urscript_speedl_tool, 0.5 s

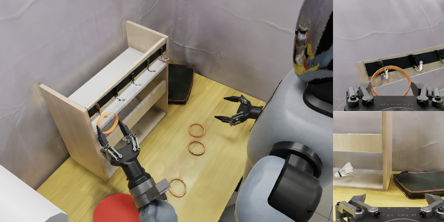R 205 880 784, -86 27 43, 44 -1 90, 103. L -166 677 538, -49 -46 74, 68 33 66, 70. Camera 1006, 0 75 66, 100 0 0

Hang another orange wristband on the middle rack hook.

speedl(in_tool([0.000, 0.003, 0.000, 0.21, -0.06, 0.03]), a=5) # right
rq_move(0) # right
speedl(in_tool([0.010, 0.003, -0.069, -0.01, -0.01, 0.00]), a=5) # left
rq_move(44) # left
